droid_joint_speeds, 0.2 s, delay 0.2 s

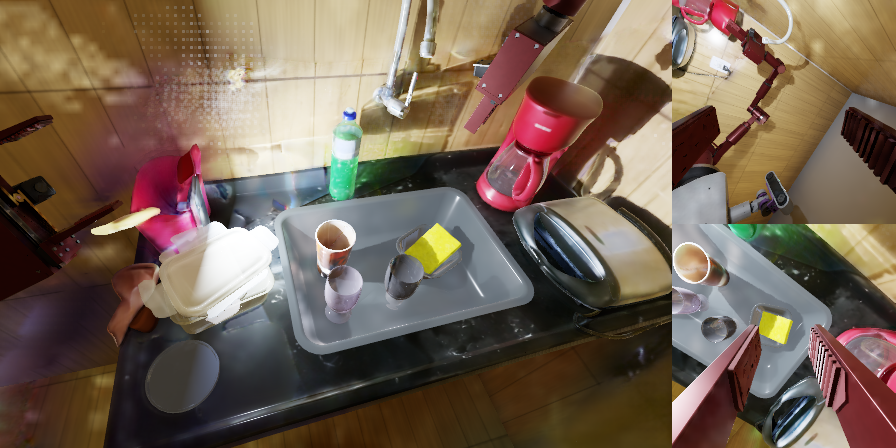R joints 59 67 -37 -57 134 82 -20, 686 -334 247, 13 15 -98, 69 -73 -2, 32. L joints 42 77 -88 -111 -109 60 -69, 503 211 305, 21 -91 36, 39 42 82, 89. Base. Head -9 49. Camera 221 -4 529, 65 -14 -75, -13 -99 7

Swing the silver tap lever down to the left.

[-0.21, -0.55, 0.37, -0.32, 0.11, -0.84, -0.80, 0.86, 0.00, 0.00, 0.00, 0.00, 0.00, 0.00, 0.00, 0.04, 0.000, 0.000, 0.00, 0.00, 0.00]
